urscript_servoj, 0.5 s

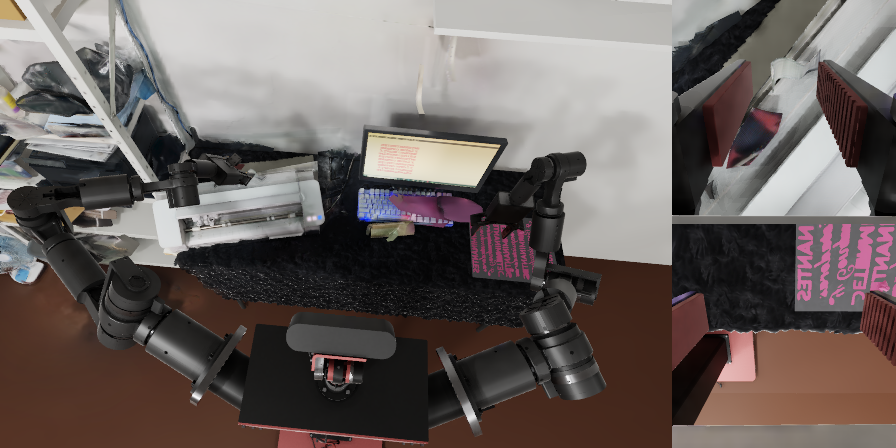R joints -69 61 126 -111 44 142 16, 446 -431 213, 2 1 -100, 0 -100 -1, 86. L joints 27 19 -23 -116 -56 55 -41, 583 350 247, 56 -18 -81, -56 -80 -20, 39. Camera -160 6 1352, 46 3 -89, 9 -100 2
servoj([-1.2049, 1.0692, 2.1941, -1.9437, 0.7751, 2.4818, 0.2747]) # right
rq_move(0) # right
servoj([0.4667, 0.3360, -0.4097, -2.0238, -0.9772, 0.9680, -0.7213]) # left
rq_move(138) # left

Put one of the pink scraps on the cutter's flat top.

servoj([0.4582, 0.3235, -0.5567, -1.8940, -1.3206, 1.3010, -0.7941]) # left
rq_move(135) # left
